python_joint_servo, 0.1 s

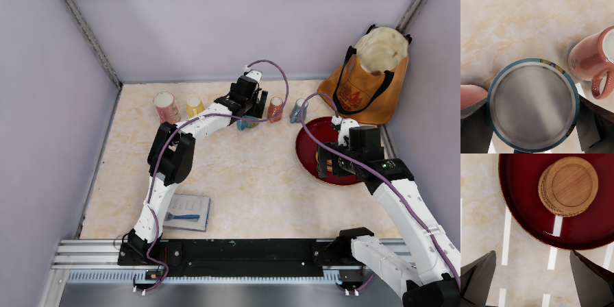R joints 8 54 45 -41 1 0, 243 -275 145, 62 7 -78, 12 -99 1, 87. L joints -35 134 111 -13 -11 -9, 530 -26 90, 75 -29 -59, -35 -94 1, 84. Camera -107 17 855, 49 4 -87, 1 -100 -4
right.servo_j([0.134, 0.937, 0.789, -0.723, 0.019, -0.004])
right.gripper.move(0.087)
left.servo_j([-0.610, 2.337, 1.931, -0.233, -0.197, -0.152])
left.gripper.move(0.084)

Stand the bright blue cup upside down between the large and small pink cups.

right.servo_j([0.135, 0.948, 0.788, -0.746, 0.009, -0.007])
left.servo_j([-0.600, 2.365, 1.927, -0.163, -0.257, -0.176])
left.gripper.move(0.044)
